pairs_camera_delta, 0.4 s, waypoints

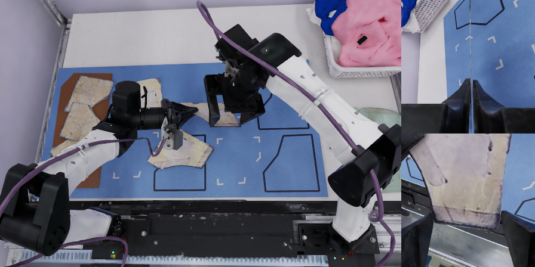R 66 -37 719, -28 29 91, 94 -8 32, 79. L -19 -59 785, 97 -5 24, -7 88 47, 1. Camera 849, -7 -33 -94

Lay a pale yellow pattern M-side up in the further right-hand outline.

R: position x=+2 y=-4 z=-9 rotation rx=-0.1 ry=+0.3 rz=+0.5 grip=+9 | L: position x=+0 y=+0 z=+0 rotation rx=+0.3 ry=+0.0 rz=+0.1 grip=-1
